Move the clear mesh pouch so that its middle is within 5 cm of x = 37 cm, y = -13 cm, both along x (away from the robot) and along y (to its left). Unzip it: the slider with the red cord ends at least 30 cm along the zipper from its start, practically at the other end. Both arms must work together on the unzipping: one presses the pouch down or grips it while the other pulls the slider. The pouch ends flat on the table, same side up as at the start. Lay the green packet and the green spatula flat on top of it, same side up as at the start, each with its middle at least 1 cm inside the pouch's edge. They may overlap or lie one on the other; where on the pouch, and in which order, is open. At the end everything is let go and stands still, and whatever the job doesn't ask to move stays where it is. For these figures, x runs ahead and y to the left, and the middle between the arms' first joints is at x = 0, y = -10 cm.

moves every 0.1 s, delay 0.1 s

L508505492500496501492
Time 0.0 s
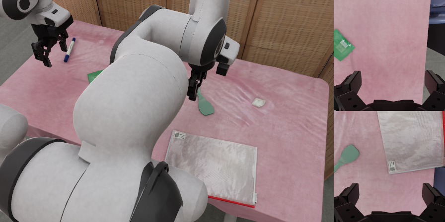C553 R524664385501600505461505408085e479585272 L404672426499600495465495407085e365583319

R501500500 L515510483500491501492
L523514476500489502494
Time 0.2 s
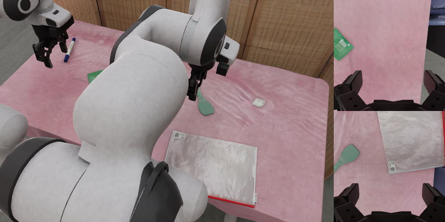C553 R524664385501600505461505408085e479585272 L407674423498600494471494405077e365584318

L523514476500488502500
R502500500 L521513479500489501500
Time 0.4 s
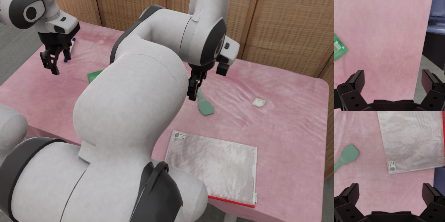C553 R524664385501600505461505408085e479585272 L412677418497600494480493402077e365585316

R502500500 L521513479500489501500
R502500501 L521514477500488501500
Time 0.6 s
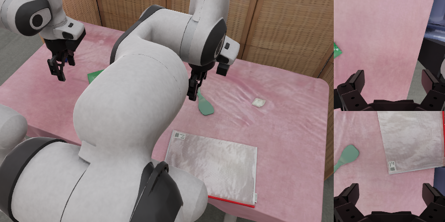C553 R524664385501600505461505408085e479585272 L415679415497600493486493401077e365585315

R502500501 L521513477500489502500
L521513478500489502500
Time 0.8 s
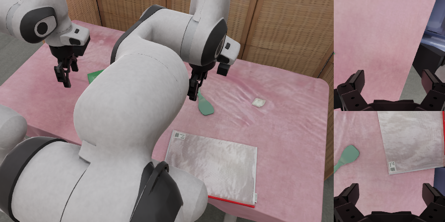C553 R525664385501600505461505408085e479585272 L419682410496600493495492400077e365586314

L522513477500488501500
R501500500 L521513478500489501500
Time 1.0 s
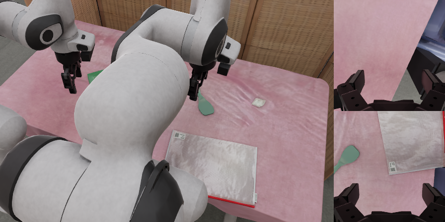C553 R525664386501600505461505408085e479585272 L425685404495600492506492401077e365586313

R502500500 L521514478500489501500
R502500500 L522514478500488502500
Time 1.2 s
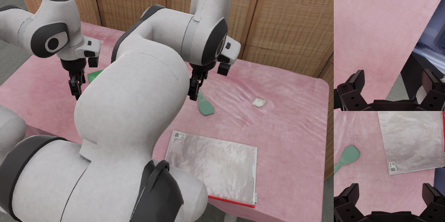C553 R525664386501600505461505408085e479585272 L428687401495600491512492401077e366586313

L522514478500489502500
R501500501 L522514478500489502500
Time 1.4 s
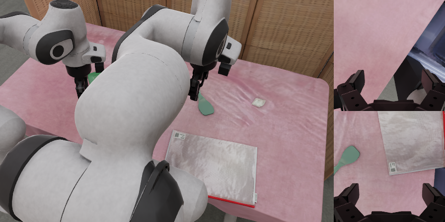C553 R525664385501600505461505408085e479585272 L432690396494599491521492403077e366586313

L522514478499488501500
R501500500 L521514478499489501500
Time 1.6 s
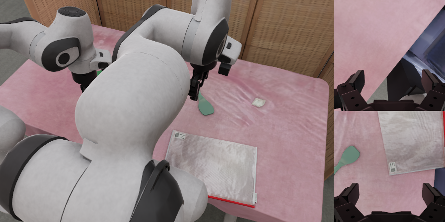C553 R526664386501600505461505408085e480584272 L436692392494599490529492405077e367586314

R502500500 L522514478500489501500
L523513477500488502500
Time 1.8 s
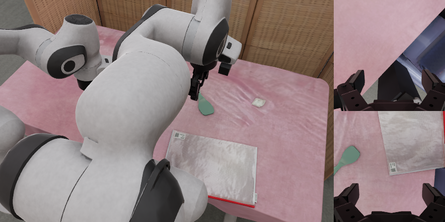C553 R526664386501600505461505408085e480584273 L440696387494599489538492408077e368585315

L522513477500489502500
L522514478499489501500
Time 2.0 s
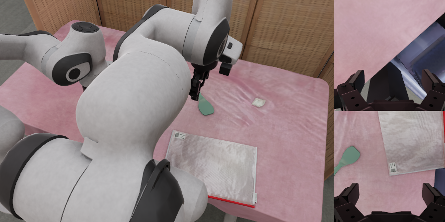C553 R526664386501600505461505408085e480584273 L445698382493599488546493411077e370584316

R501500500 L522514478499488501500
R502500501 L521514477499489502500e515497505
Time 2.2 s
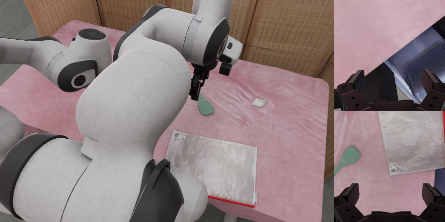C553 R526664386501600505461505408085e480584273 L450702377493599487555492417077e373583318

L523513477500489502500e516497505
L523513478500488501500
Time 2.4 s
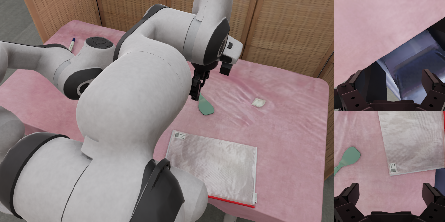C553 R526664386501600505461505408085e480584273 L453704373493599486560493421077e375583319

R501500500 L522514479500489501500
L522514478499489502500
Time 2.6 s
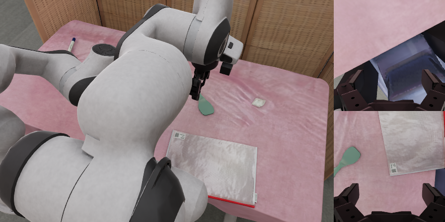C553 R527664386501600505461505408085e480584273 L458706368493599486567494426077e378582320

R502500500 L522514478499488502500
L522513478499489501500
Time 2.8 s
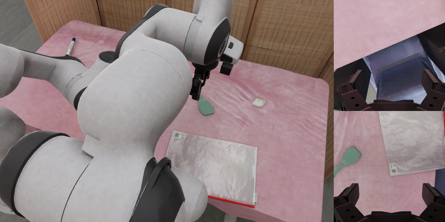C553 R527664386501600505461505408085e480584273 L462709364493599484574495432077e381581323

L522514478500489501500
L522514477500488502500
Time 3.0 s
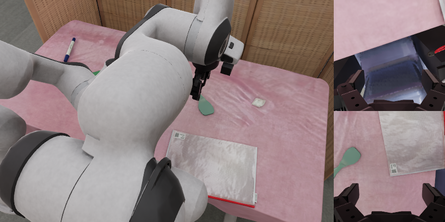C553 R527664386501600505461505408085e480584273 L466712359493598484579495439077e385580327

L522513478500489502500
L522513480500489502500
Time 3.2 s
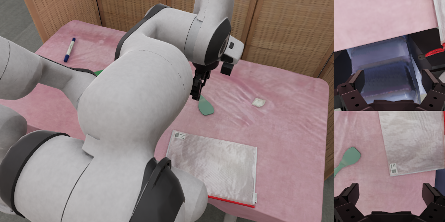C553 R527664386501600505461505408085e480584273 L471715354494598483584496446077e389579331

L522515479500488501500
L520515479499490501500
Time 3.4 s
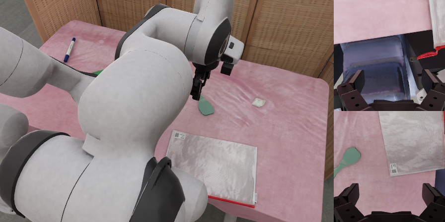C553 R527664386501600505461505408085e480584273 L475718350494598483589498454077e393579338

L512508488499495500500
L513507492499494500500
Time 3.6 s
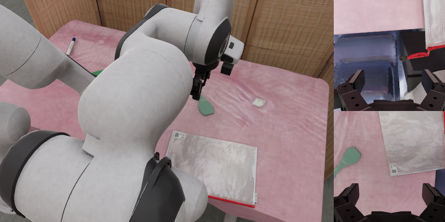C553 R527664386501600505461505408085e480584273 L478720346494598481591498460077e397579350

L508509493501494501500
L514517481500492502500e525514540
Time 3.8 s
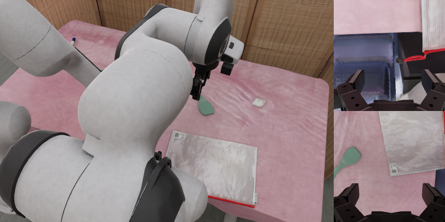C553 R527664386501600505461505408085e480584273 L480721345495598481593498463077e399580361

L515519485499491502500
L512511492501494501500
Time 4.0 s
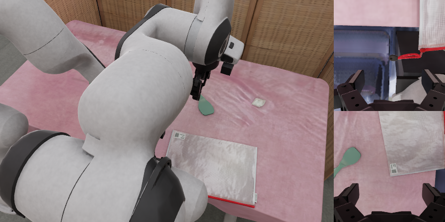C553 R527664386501600505461505408085e480584273 L482725342494598480595499470077e404582368

L506511495
L503514500501498500500
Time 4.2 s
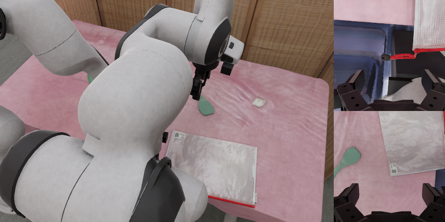C553 R527664386501600505461505408085e480584273 L484728340494598481596500473077e409585371

L504518496
L504514496499498500500
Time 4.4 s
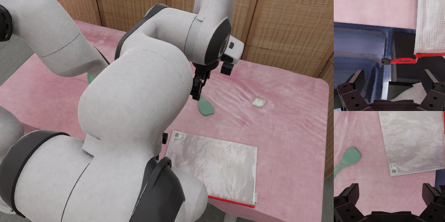C553 R527664386501600505461505408085e480584273 L485731339494598480597500474077e410586372

L504509499
L503507498
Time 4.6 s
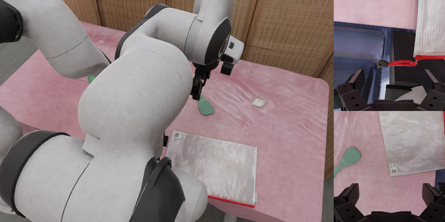C553 R527664386501600505461505408085e480584273 L485733339495598480597500476077e413588374

L503507497
L503508498500499500500
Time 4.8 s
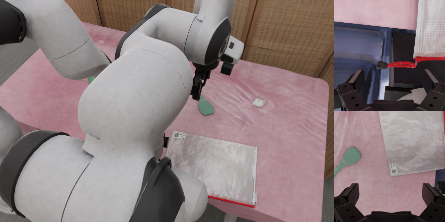C553 R527664386501600505461505408085e480584273 L485735339495598480597500476077e414589374

L502508499
L502507498500499500500
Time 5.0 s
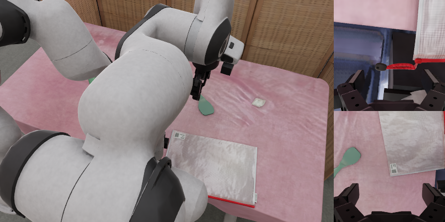C553 R527664386501600505461505408085e480584273 L486736339495598480597501476077e416590375

L502503498
L502501499
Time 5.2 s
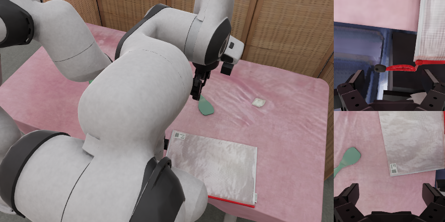C553 R527664386501600505461505408085e480584273 L486737338495598480597501477077e417590375

hold
hold
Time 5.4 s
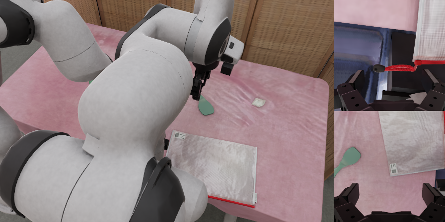C553 R527664386501600505461505408085e480584273 L486737338495598480597501477077e417591375

hold
L502502499
L504504498
L504506497
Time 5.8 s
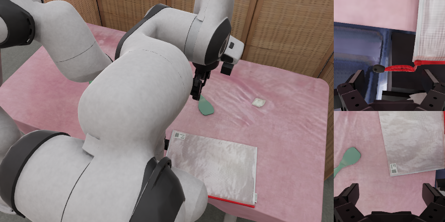C553 R527664386501600505461505408085e480584273 L486738338495598480597501477077e417591375

L502507498
L501507500
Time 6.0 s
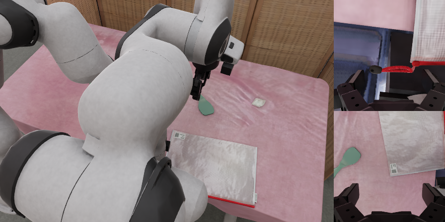C553 R527664386501600505461505408085e480584273 L487739337495598480597501477077e419592376

L501504500
hold
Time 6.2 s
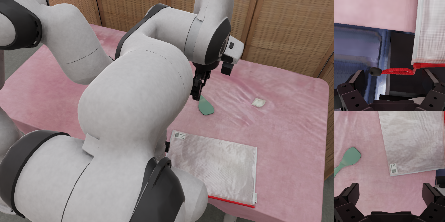C553 R527664386501600505461505408085e480584273 L487740338495598480597501477077e420593376

hold
hold
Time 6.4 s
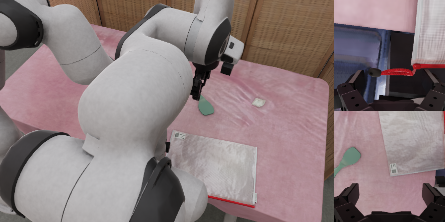C553 R527664386501600505461505408085e480584273 L487740337495598480597501477077e420593376

hold
L501499501500500499474
L501499501500500499474
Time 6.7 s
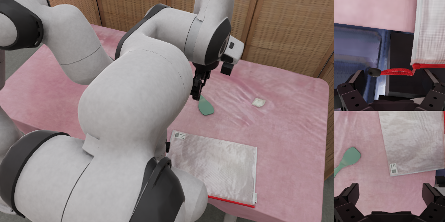C553 R527664386501600505461505408085e480584273 L487740337495598480597500477074e420593376

L499499501500501500477
L499500501500501500487
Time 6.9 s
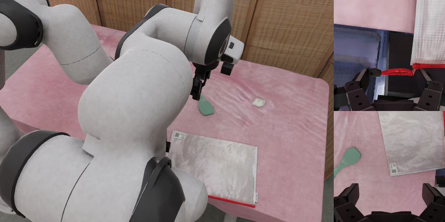C553 R527664386501600505461505408085e480584273 L488740338495598480597500477063e420593376

L499500501500500500488
L499500500500500500488
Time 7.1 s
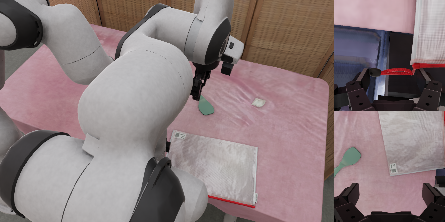C553 R527664386501600505461505408085e480584273 L488740338495598480597500477063e420593376

L499500500500500500488
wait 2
R499506506500499501500 L499498501
R499512513500497502500 L499495502
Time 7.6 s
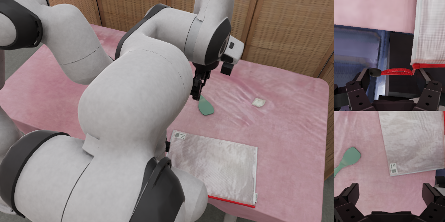C553 R527665386501600505461505408085e480584274 L487740338495598480597500477063e420592376

R498521523500496504500 L496495511500505500490
R498523527501495505500 L494497520500509500490
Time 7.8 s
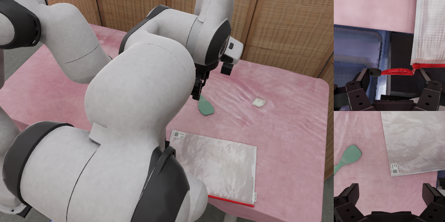C553 R527668389499600504463504407085e482582278 L486739339495598480597500475063e419592376

R498514517501497504500 L495499516500506500490
R498510513500498503500 L494500519499507500490
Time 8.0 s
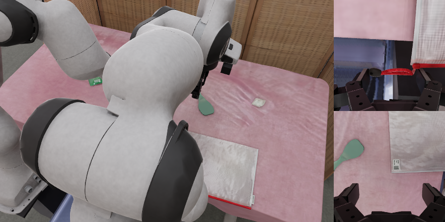C553 R527673394496600505466503406085e485579283 L485739343493598480595501470063e417591377

R497510514500497503500 L491499523500510499490
R496517520500497504500 L488498534500511500490
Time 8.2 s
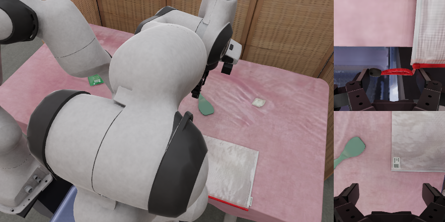C553 R527674397494600505468502405085e487578287 L483739346492598481593500464063e415591379

R498519520501497504500 L487499536500511499490
R497515518501496504500 L489498530500511500490
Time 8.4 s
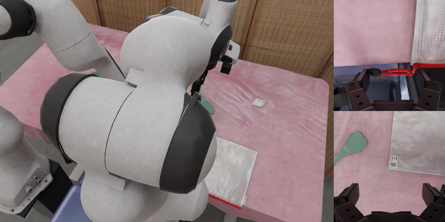C553 R526680402490599504471501404085e490577294 L479739356490598481589500455063e412590382

R496514517501496504500 L489498531500510500490
R497509512 L494498519500506500490
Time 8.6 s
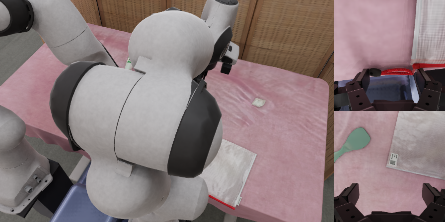C553 R526682404488599505473501404085e492576297 L477739361489598482586500450063e410590383

R497510512500498502500 L494499520500506499490
R495511513500497503500 L492500524500509499490
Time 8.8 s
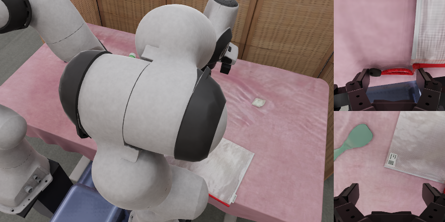C553 R525684407487599504475501403085e494576302 L475739366488598483583500445063e407589384

R494517518500497504500 L489499535500510500490
R497512512 L494499524500506500490e495498500
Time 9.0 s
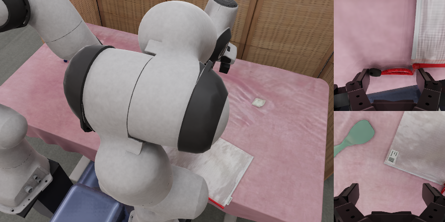C553 R524687409485599504477500403085e495576305 L473739371487598483580500440063e406589385

R496509511501498502500 L497499519500506499490e497498498
R493510512501497503500 L495498522500508499490
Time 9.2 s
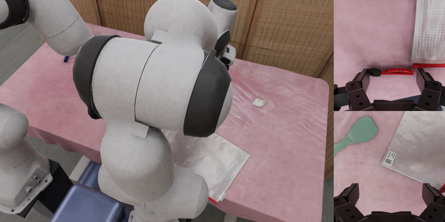C553 R524690412483598504479500402085e496576310 L471739376486598484576500435063e404589386

R491518517500497504500 L490499536500509500490
R496513512 L493500525499506500490
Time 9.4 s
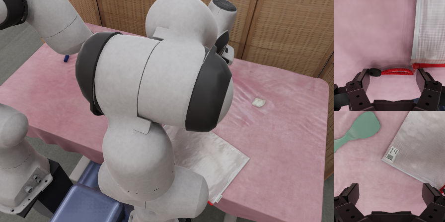C553 R523692414481598504481500402085e497576313 L469739381486598485573500432063e404588386

R495509511501498502500 L497500520500506500490
R491510511501497503500 L496499523500508500490
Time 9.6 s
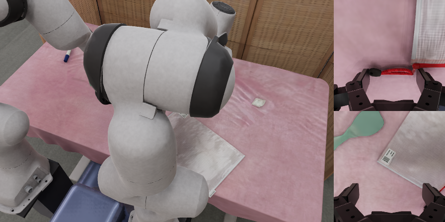C553 R522695417480598503482499402085e498577318 L467739387485598485570500429063e402589387

R488518515501497504500 L492499537500509500490
R494513511 L495500526500505499490
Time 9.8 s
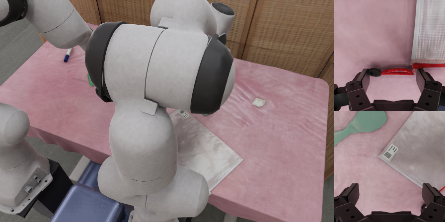C553 R520699420477597503485499401085e499578321 L465739395483598487564501423063e400589389

R494509509500498502500 L497501520500505499490
R490509510500497503500 L497500523500509499490
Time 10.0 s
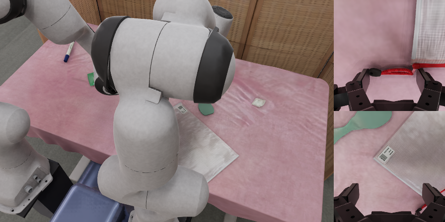C553 R519701421476597503486499401085e499578325 L464739398483598487563500422063e399589390

R487517515500497504500 L492499537500509500490
R492512511 L494500525499505500490
